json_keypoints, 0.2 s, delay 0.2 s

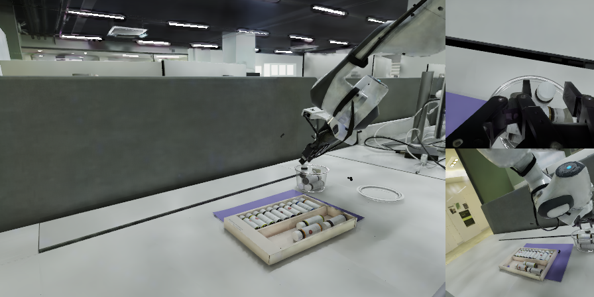R 730 -266 96, 62 8 -78, 13 -99 0, 36. Camera 150 499 354, 80 -55 -22, -57 -82 -2
{"arm": {"points": [654.9, -275.5, 189.0, 726.0, -238.0, 95.6, 733.4, -293.6, 95.8]}}

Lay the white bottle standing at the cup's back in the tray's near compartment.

{"arm": {"points": [662.3, -278.4, 181.9, 733.8, -239.5, 89.4, 742.1, -295.1, 89.5]}}
